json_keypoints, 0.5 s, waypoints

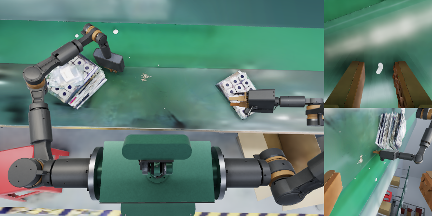R 279 -301 266, 14 92 -37, 5 37 93, 48. L 553 242 12, -1 0 -100, -33 -94 0, 18. Camera -45 -5 1122, 33 -1 -94, 0 -100 1
{"right": {"points": [262.8, -411.3, 311.0, 277.6, -313.8, 234.5, 280.8, -288.5, 298.0]}, "left": {"points": [553.2, 241.9, 132.1, 546.3, 224.6, 12.1, 558.8, 260.0, 12.1]}}

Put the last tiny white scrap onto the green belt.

{"right": {"points": [262.2, -410.5, 310.0, 277.1, -313.0, 233.7, 280.2, -287.8, 296.7]}, "left": {"points": [553.3, 240.9, 132.6, 549.3, 231.9, 12.6, 556.0, 250.8, 12.6]}}
